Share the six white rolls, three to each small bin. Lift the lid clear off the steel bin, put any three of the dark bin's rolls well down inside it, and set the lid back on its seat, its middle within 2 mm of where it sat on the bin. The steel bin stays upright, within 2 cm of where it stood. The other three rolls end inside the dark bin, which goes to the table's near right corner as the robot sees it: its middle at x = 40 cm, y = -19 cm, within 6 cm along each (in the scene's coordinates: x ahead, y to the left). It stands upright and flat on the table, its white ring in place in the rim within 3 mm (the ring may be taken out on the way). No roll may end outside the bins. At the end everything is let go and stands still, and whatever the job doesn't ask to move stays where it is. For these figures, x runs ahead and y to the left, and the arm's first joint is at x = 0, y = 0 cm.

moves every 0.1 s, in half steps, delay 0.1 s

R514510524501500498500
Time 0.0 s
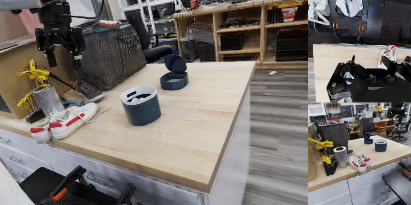C528 R431534386482597487410489543087e404438285

R530518549504502495500
R545528572505502494500
R540522562502502494500
R546522567501502493500
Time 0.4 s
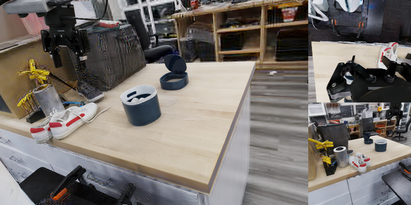C528 R433537391483598489410489543087e406437289

R553522575502502491500
R561524584503502490500
R550516566502502491500
R552520570500502490500
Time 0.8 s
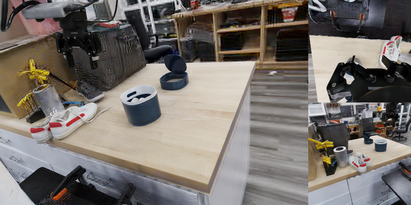C528 R439541400485599492411490544087e409435298

R554520576500502490500
R559524586503504490500
R548518569502504491500
R551522571502504491500
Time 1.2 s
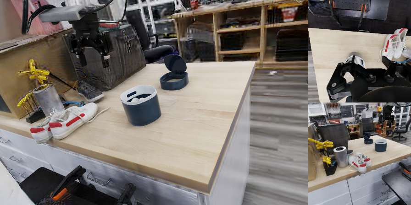C528 R444544409488599494411492544087e413434308

R553522575502504488500
R559524586503504487500
R548518569502504491500
R548520571502504491500
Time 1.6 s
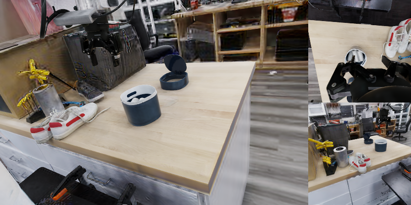C528 R450548418491600496411494545087e417435317

R553522578503504490500
R556522583503504490500
R546520570502504491500
R543518565502504491500
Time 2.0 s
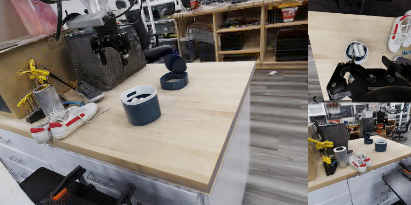C528 R456551427494600497411496546087e421437325

R541516558502504491500
R537512553502504491500
R534510547502504494500
R532506541502504494500
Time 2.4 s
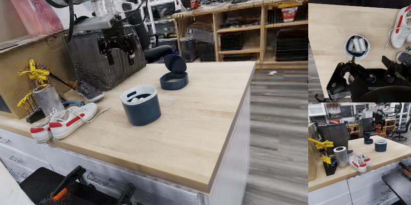C528 R460554434496600498412498547087e424439332

R530504537502502494500
R528504532501502493500
R526504528501502493500
R526504528502502494500
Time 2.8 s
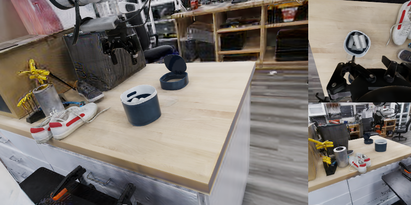C528 R462556438497600499412498547087e425440336

R523504529502502494500
R523500523502502494500
R519498518
R517496514
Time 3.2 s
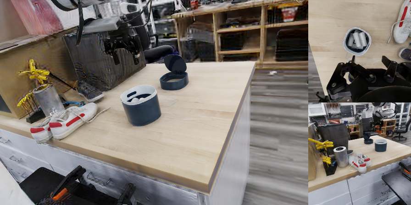C528 R463557440498600500412498547087e426441337

R516496512
R515496510
R513498510
R508500506
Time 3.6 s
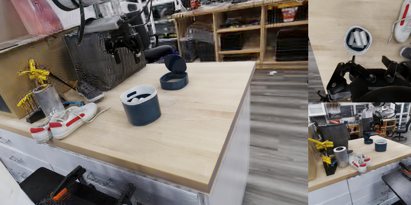C528 R464556441500600500412500548087e426441338

R503500502
hold
hold
hold
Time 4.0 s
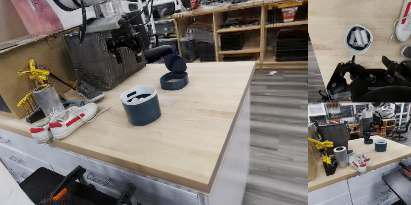C528 R465556442500600500412500548087e427441338

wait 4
R494516498500512500460
R488532498500524500460
R484546498500532500460
R481558495499534502460
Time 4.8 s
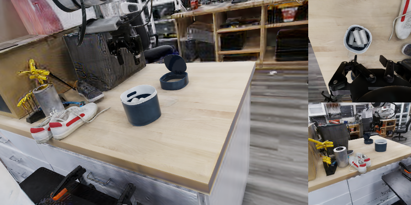C528 R465558442500600500416500554071e427442339

R478562493499536502460
R477562494500536500462
R477560494500538500472
R478558493498538499481
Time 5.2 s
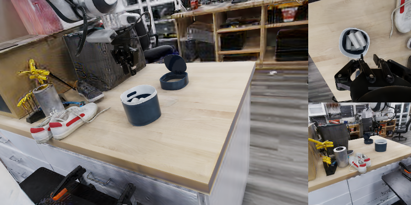C528 R462566442500600500427500568034e428444343

R482554491498534499490
R485550490498530499500
R490538490498520499500
R496532489500512497500
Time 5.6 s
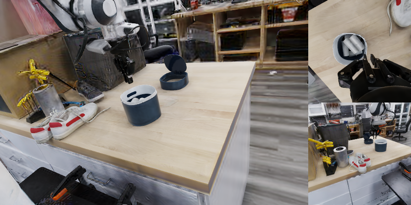C528 R459573443499600500440500580019e428445346

R499528489500508497500
R502526488
R502520488
R502520488
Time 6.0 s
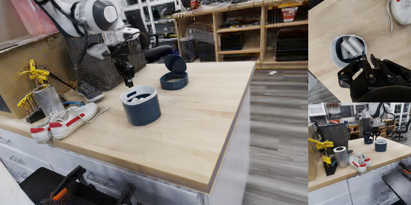C528 R459577443500600500443500582019e428446348

R502520488
R500522487
R500524487
R500518487
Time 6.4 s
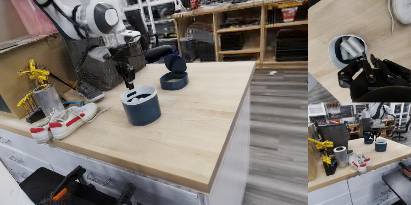C528 R459579443499600500443500582019e429447349

R502512488
R502508488
R502504488
R500504490
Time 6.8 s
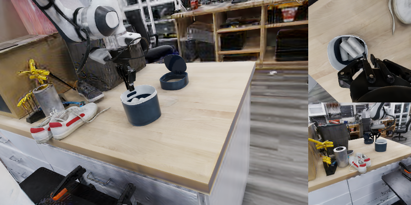C528 R459581443499600500443500582019e429448350

R500504490
R500504490
R499502492
R499500494
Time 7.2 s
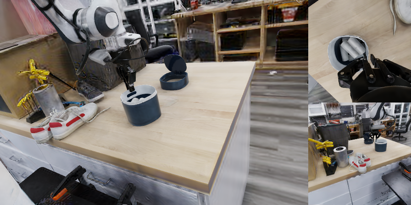C528 R459582442500600500443500582019e429448350

R500498497
R500496497
R500494497
R500496497
R500496497
R498496499
hold
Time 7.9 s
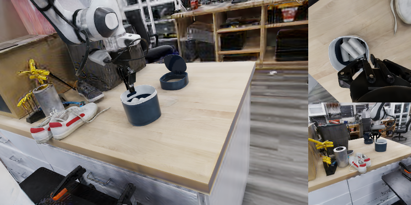C528 R459582441501600500443501582019e428448350

hold
hold
R500500500499500502480
R500500500499500502480
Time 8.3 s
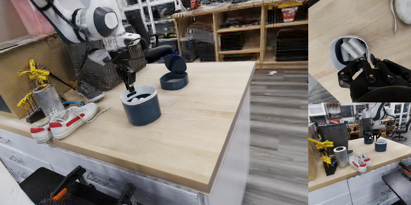C528 R459581441501600500443501582018e428447349

R500500500499500502482
R500500500500500500491
hold
hold
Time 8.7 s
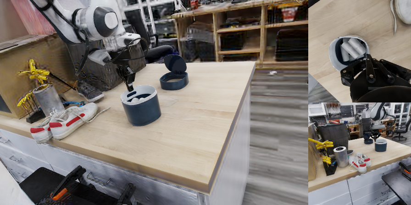C528 R459581441501600500443500582002e428447349

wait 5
R500484500
R500468500
R500452500
R500442497
R500428497
R498418496
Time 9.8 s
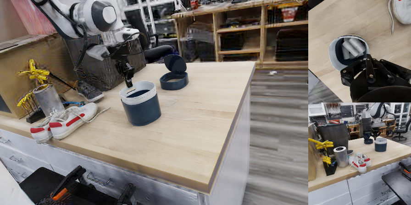C528 R459576442501600501444500583002e427445346

R498438499
R497460500
R499482502
hold
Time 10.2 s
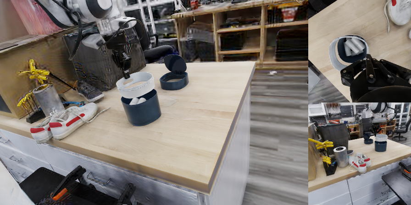C528 R459567441501600501444500583002e425443341

hold
hold
R499502504
R499500507
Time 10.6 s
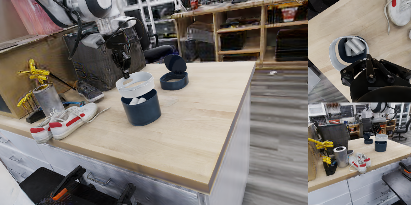C528 R459567440501600500444500583002e425443341

R501500508
R501502508
R499504507
R499504504
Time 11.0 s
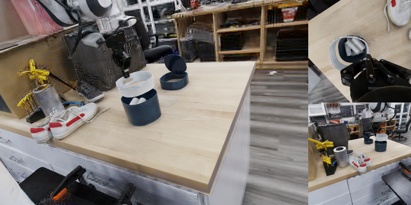C528 R459566441501600500444501583002e426443342

R499504502
hold
hold
hold
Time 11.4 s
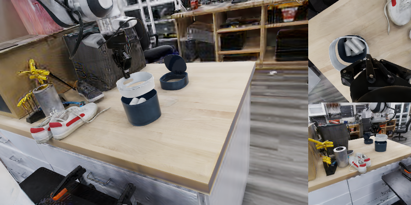C528 R459567441501600500444501583002e426443342

hold
R529498495
R559500491
R585500486
R574502487
R578506488
R577506490
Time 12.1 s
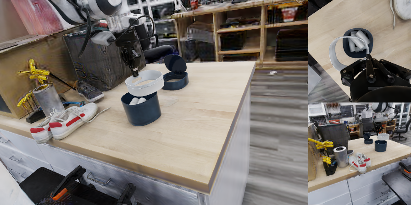C528 R469567440501600500444501583002e428444342

R587506490
R570504492
R573506492
R576506491
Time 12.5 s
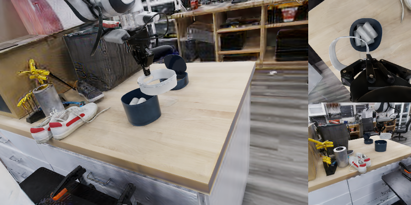C528 R481567438502600500444501583002e432445344

R587506490
R570504492
R575504493
R577506493
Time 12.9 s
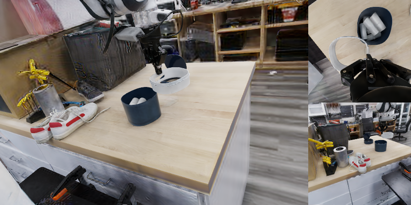C528 R492567436501600500444501583002e436447345

R589506491
R572506493
R572520493
R571536495
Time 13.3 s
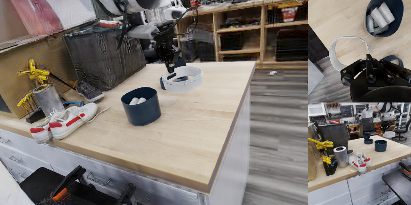C528 R503568434501600500444501583002e440449347

R564538497
R555560498
R546576501
R537588504
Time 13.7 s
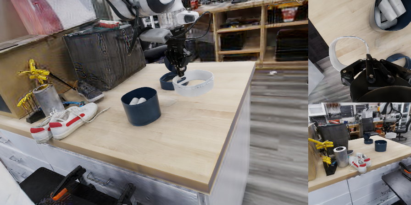C528 R511574432500600499444501583002e444453350

R532590508
R529582508
R527568508
R524552509
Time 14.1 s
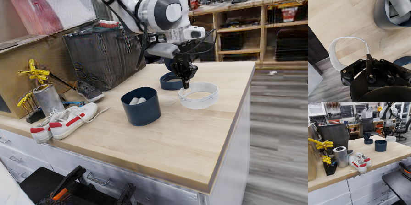C528 R514586432499600498444502583002e448459354

R521540509
R519530508
R517524508
R515522507
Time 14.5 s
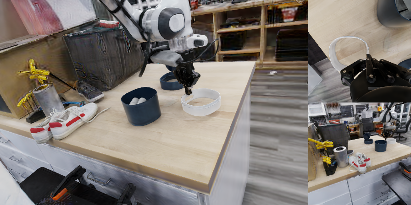C528 R515593432499600497444502583002e450462357

R515522507
R513522506
R513524506
R513518506
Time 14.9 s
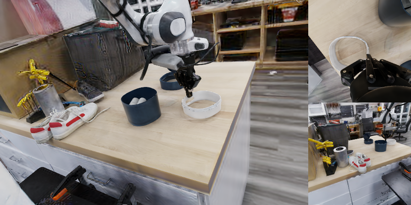C528 R515595432499600498444502583002e451464358

R512512507
R512506507
R512502507
R511502506
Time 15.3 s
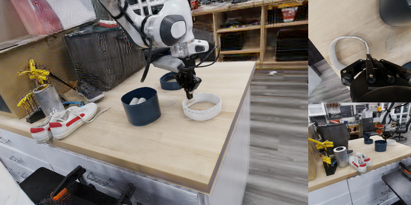C528 R515597432499600497444502583002e452465358

R511502506
R509502502
R506502499
R504502498
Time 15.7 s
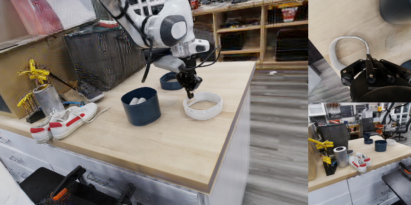C528 R517597433500600500444500583002e452465358

hold
hold
hold
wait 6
R497500498499500502518
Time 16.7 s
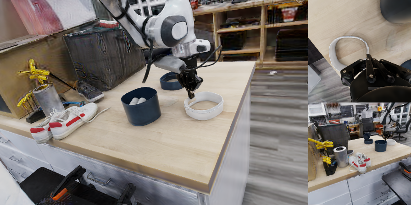C528 R517597433500600500443500583002e452465358

R497500498499500502518
R497500498499500502517
R497500498500500500508
hold
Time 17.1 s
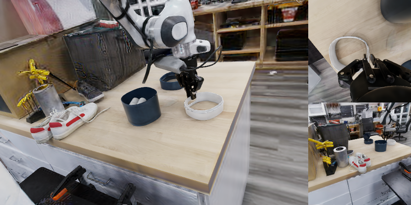C528 R517598433500600500443500582020e452465358

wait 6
R499464502
R496432502
R483388502
R468356498
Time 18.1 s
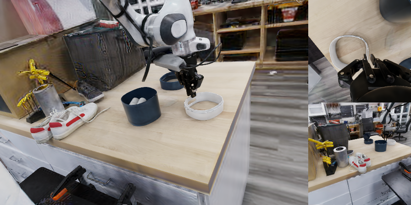C528 R518594434501600501443500582020e451463357

R451344494496498505500
R441342491
R425364491496492502500
R412388491494486501500
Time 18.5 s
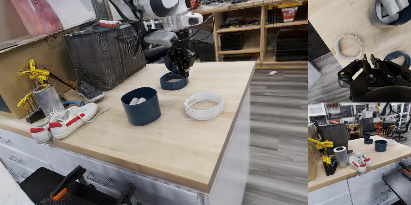C528 R512572436500600503441498581020e444454351

R404422492493480499514
R401448493491476498514
R409466492492474497511
R411478493492470497500
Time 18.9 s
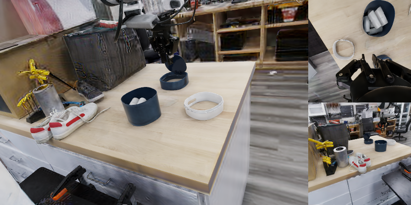C528 R498559439499600503434497575032e437447345

R412484491494468495500
R411486496494466495500
R435488494495474493500
R436488497495472493500
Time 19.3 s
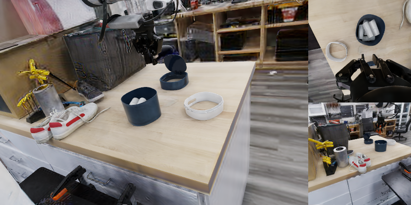C528 R484558440499600502424498565033e432444342

R434488499496470492500
R423488503496466492500
R440488501498474493500
R438488504499472492500
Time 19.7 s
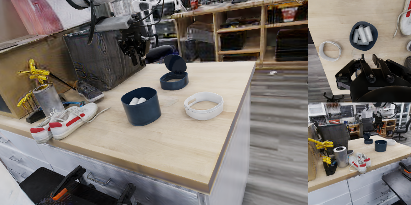C528 R472557441499600501415499553033e429443340

R435488504499470492500
R427488508499466492500
R441488507499474492500
R440488508499472492500
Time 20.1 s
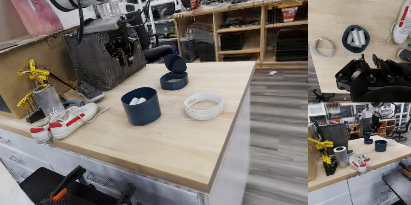C528 R460556443499600500409499541033e425441339

R437488509500470490500
R427488511502466491500
R443488508501474493500
R440488508501472493500
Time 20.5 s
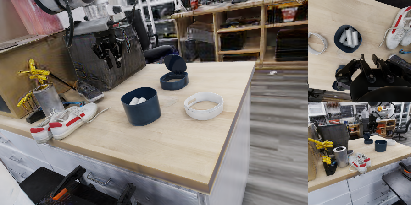C528 R448556445500600501404500528033e423441338

R438488510500470490500
R429488512500468490500
R444488512500474490500
R442488512501472493500
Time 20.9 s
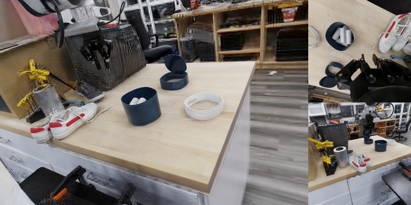C528 R436555446500600501401500514033e420440337

R439488513501470493500
R429486515501468493500
R443488514501474493500
R441486517502472491500
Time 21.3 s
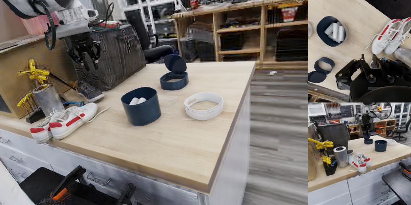C528 R425554448500600501400500500033e418440337

R439484518502470491500
R430484524502468491500
R444484522502474491500
R440484527502472491500
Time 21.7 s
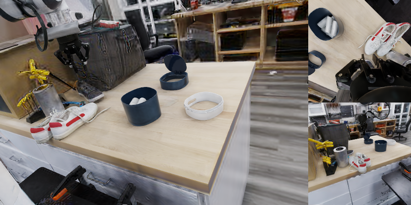C528 R413554449501600502401501486033e416440337

R438484530501470493500
R428484532501468493500
R444488532501474493500
R439490531499474492500
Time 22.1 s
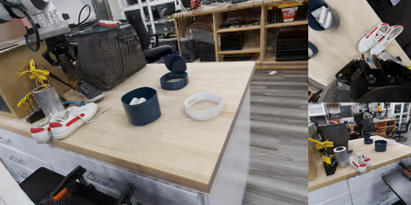C528 R402552450502600504404502473033e413440338

R435492533498470493500
R424492537498468493500
R441492532498474493500
R440492534496474492500
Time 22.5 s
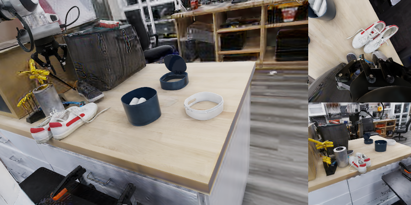C528 R390551452502600505409504459033e412441340

R435490533496472492500
R424490537496468492500
R440490534498474493500
R436492536498474493500
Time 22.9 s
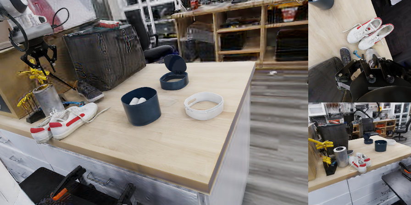C528 R378551454502600505415504447033e410442343

R434492537498472493500
R429490538498470493500
R439490535498474493500
R447492534498478493500
